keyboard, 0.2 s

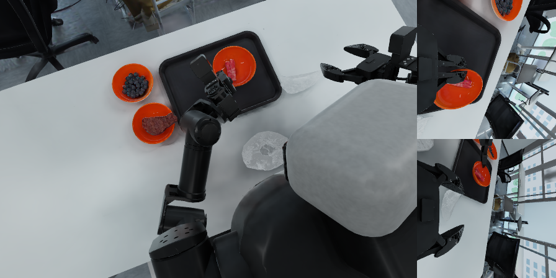R 378 690 393, -46 59 66, 82 1 57, 92. L 22 793 377, -7 72 69, 82 -35 45, 4. Camera 884, -1 98 18, 100 1 0

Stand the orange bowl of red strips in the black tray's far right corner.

L> d11 f3 w25 q1 x4
